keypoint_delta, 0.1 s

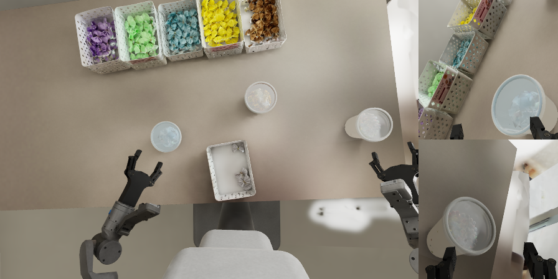R 393 671 -21, -1 47 89, 70 -62 34, 72. L -253 698 -47, 35 34 88, 57 67 -48, 72. Camera 860, -11 99 2, 99 11 0

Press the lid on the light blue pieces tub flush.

done
